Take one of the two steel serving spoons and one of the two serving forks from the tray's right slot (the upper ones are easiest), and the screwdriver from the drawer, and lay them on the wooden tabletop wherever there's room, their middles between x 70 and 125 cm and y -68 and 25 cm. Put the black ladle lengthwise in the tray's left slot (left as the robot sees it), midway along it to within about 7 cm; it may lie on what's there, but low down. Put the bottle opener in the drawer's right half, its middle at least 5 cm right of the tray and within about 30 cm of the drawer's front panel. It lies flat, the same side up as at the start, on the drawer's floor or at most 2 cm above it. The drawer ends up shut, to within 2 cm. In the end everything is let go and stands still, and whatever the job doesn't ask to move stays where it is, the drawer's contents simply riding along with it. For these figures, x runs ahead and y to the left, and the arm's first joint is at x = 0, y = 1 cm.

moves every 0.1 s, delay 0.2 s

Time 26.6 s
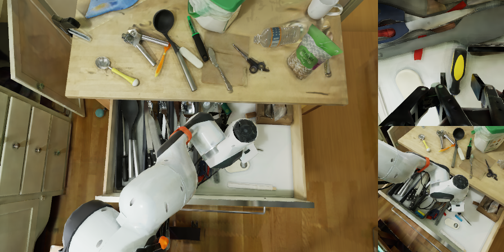C578 R541759284501600503521497598043e465628217

R504508505497502501500
R504508504498502501500
R504508504498502501500
R504506505
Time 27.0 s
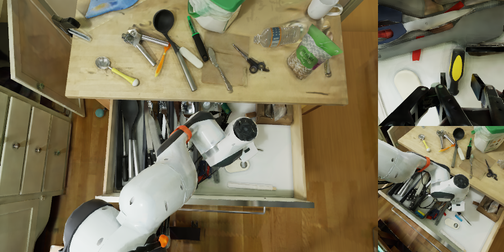C578 R541759284501600502522498597043e466629218

R504503506
R503500506
R502498504
R501497502
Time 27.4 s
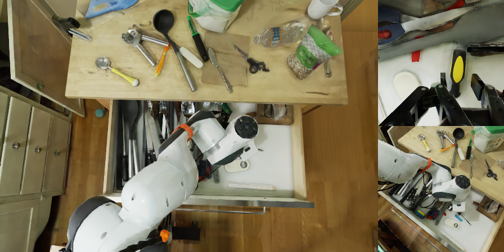C578 R541761285500600500523500597043e466631219

R500498500
R499499499
R499499498
R499499498
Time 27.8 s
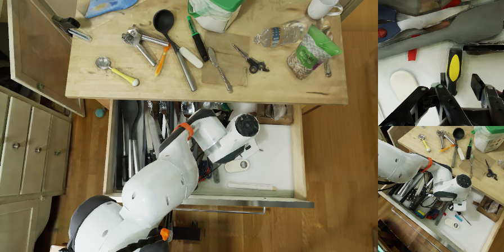C578 R542761286500600500523500597043e466632219

R499499498
R499499498
R499499498
R499499498
R499499498
R499499498
R499499498
R498499498
R499499499
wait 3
R503513502500501501500
R507527504500503501500
R507533504
R507536506
R508531510
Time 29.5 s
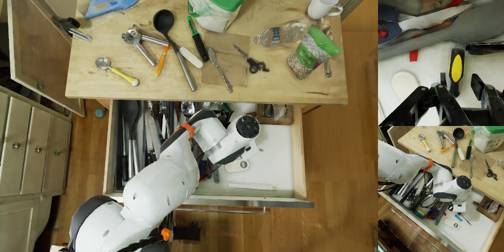C578 R542763284499600500525500597043e467633220

R508525513
R508519514
R509516513502500497500
R509513513502500497460
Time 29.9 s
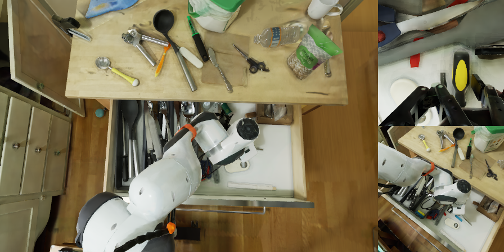C578 R541769284497600499526502597043e468636221

R509512512502500497460
R508511512502500498460
R508511512502500498468
R508511512502500498472
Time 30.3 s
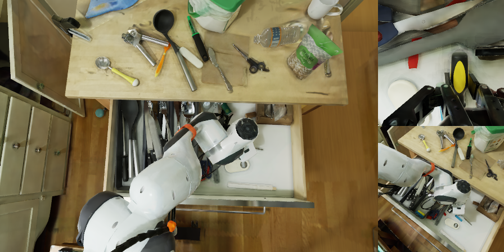C578 R542770284498600499526502597028e469637221

R508511512502500498472
R507511510501500498472
R505510507
R503510504
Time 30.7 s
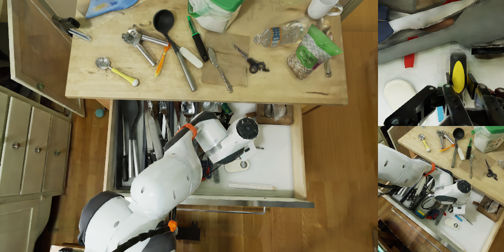C578 R543770286499600500526500597027e469638222

R501510501
R500510499
R500486499
R500462499
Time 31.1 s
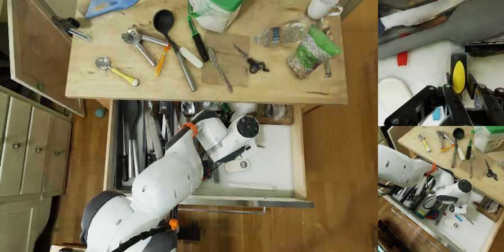C578 R544770287499600501526499597027e469638222

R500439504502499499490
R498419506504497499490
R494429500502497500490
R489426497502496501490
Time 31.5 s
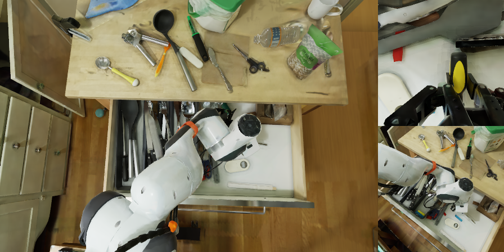C578 R547759293502600506525493597021e469634220

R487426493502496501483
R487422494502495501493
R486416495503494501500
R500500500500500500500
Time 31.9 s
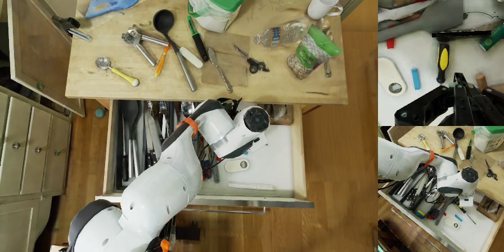C578 R548742298504599512524487596000e467627216

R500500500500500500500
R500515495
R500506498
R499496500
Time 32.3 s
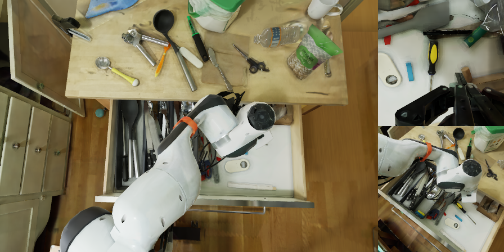C578 R548737299504599514523485596000e466624214

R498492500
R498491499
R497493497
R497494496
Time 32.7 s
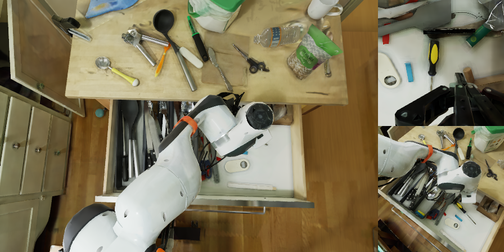C578 R549738300505599514523485596000e466625215

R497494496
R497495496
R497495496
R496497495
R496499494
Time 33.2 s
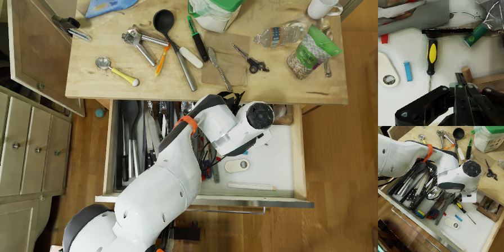C578 R549736300505599515523484596000e466625215

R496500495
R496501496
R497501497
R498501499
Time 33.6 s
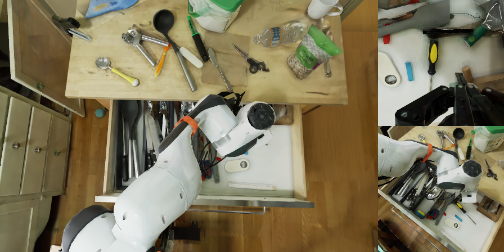C578 R549736299504599515523485596000e466624214

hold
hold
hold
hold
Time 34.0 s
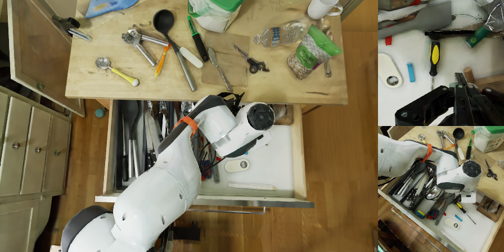C578 R548736299504599514523485596000e466624214

hold
hold
R501508490493502502520
R500516481486505504520
R502529482486505504531
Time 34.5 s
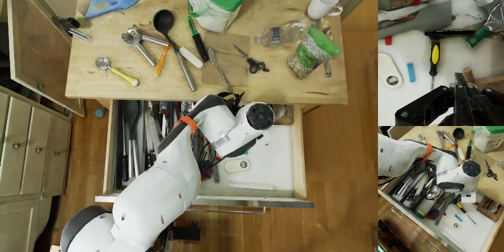C578 R547736298503599513523486596002e466625215

R507539490489505501522
R510541498492504499513
R511541503495503498515
R512536506497502498511
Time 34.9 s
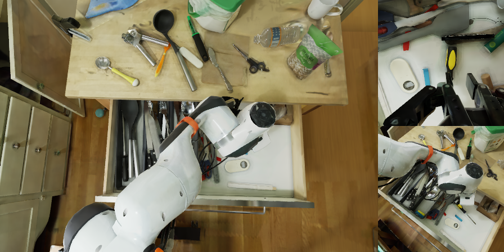C578 R545743292498600503527498596033e466627216

R512530509498502498509
R513525511500502497500
R513522513501502497500
R512520513501502497500
